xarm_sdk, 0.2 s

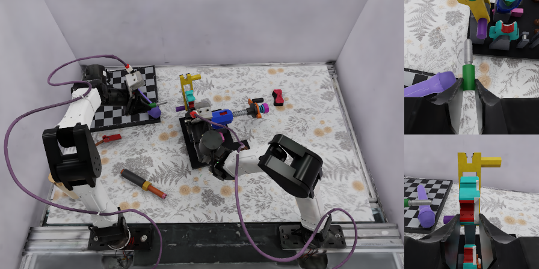R 380 67 203, 96 24 16, 24 -97 0, 24. L 416 228 175, 31 -84 -45, -94 -35 -1, 16. Camera -181 24 963, 51 2 -86, 0 -100 -2
right.set_servo_cartesian([379.6, 67.2, 202.7, 0.8, -81.0, -166.8])
right.set_gripper_position(220)
left.set_servo_cartesian([415.7, 227.5, 175.0, -178.9, -63.3, -70.7])
left.set_gripper_position(151)

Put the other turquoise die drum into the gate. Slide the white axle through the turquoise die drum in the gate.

right.set_servo_cartesian([379.4, 67.3, 202.6, 0.9, -80.9, -166.8])
right.set_gripper_position(86)
left.set_servo_cartesian([429.1, 195.4, 189.3, -193.3, -61.2, -63.6])
left.set_gripper_position(0)
